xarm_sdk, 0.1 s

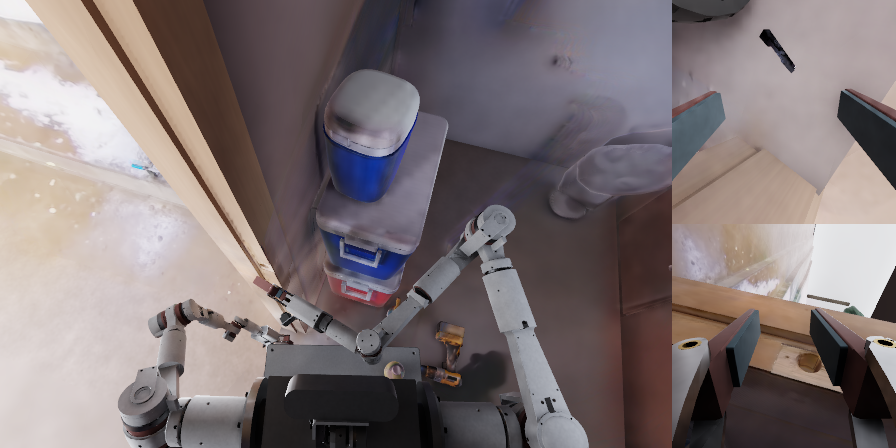R 300 200 880, 52 83 -20, -4 26 96, 39. L 263 266 57, -18 -46 -87, -12 89 -44, 78. Camera 41 -2 1716, 46 3 -89, 2 -100 -2
right.set_servo_cartesian([299.8, 200.1, 880.3, 101.9, 10.1, 149.9])
right.set_gripper_position(428)
left.set_servo_cartesian([263.2, 266.3, 56.5, -153.0, -12.7, -178.5])
left.set_gripper_position(850)

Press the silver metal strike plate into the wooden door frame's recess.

right.set_servo_cartesian([294.9, 201.6, 878.2, 102.1, 10.0, 150.6])
right.set_gripper_position(431)
left.set_servo_cartesian([260.4, 263.1, 54.9, -153.4, -13.6, -177.0])
left.set_gripper_position(414)
